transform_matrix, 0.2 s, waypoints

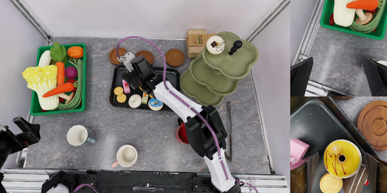R 507 42 35, 63 37 -68, 68 -69 24, 86. L 195 420 222, 73 28 -62, 35 -94 -1, 92. Camera 150 2 766, 31 0 -95, 2 -100 0
right matrix: 0.385 0.678 0.626 0.507 0.614 -0.695 0.375 0.042 0.689 0.240 -0.683 0.035; gripper: 0.086
left matrix: 0.582 0.352 0.733 0.195 0.215 -0.936 0.279 0.420 0.784 -0.005 -0.620 0.222; gripper: 0.092

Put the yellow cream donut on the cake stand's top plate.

right matrix: 0.384 0.677 0.628 0.507 0.614 -0.695 0.374 0.042 0.689 0.242 -0.683 0.035; gripper: 0.057
left matrix: 0.581 0.352 0.734 0.195 0.214 -0.936 0.280 0.420 0.785 -0.006 -0.619 0.222
